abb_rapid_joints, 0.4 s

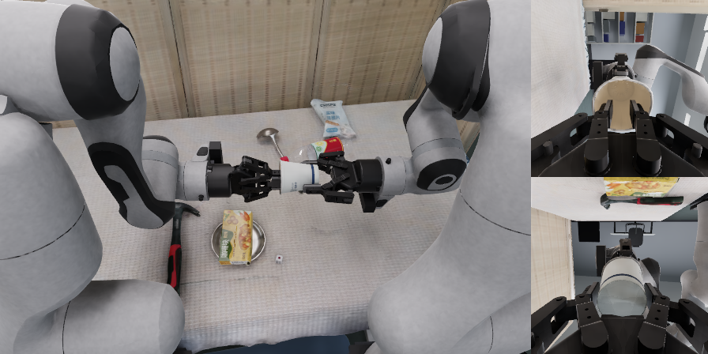R joints 6 14 -22 -149 77 81 -29, 360 -93 208, 0 100 0, -100 0 0, 57. L joints 0 11 -5 -152 -93 92 28, 352 -30 208, -2 -100 1, 0 1 100, 24. Camera -184 25 835, 66 -3 -75, -3 -100 1
T_ROB_R: MoveAbsJ [5.9,13.5,-21.7,-149.3,76.9,80.6,-28.7], vmax, fine, tool0;
T_ROB_R: g_MoveTo 57.3;
T_ROB_L: MoveAbsJ [0.5,11.1,-4.8,-151.9,-92.7,91.6,27.8], vmax, fine, tool0;
T_ROB_L: g_MoveTo 23.9;

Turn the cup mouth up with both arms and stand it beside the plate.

T_ROB_R: MoveAbsJ [5.6,13.5,-21.5,-149.3,76.7,80.7,-28.6], vmax, fine, tool0;
T_ROB_R: g_MoveTo 57.1;
T_ROB_L: MoveAbsJ [-1.2,11.1,-6.8,-151.7,-97.0,93.3,27.8], vmax, fine, tool0;
T_ROB_L: g_MoveTo 23.7;
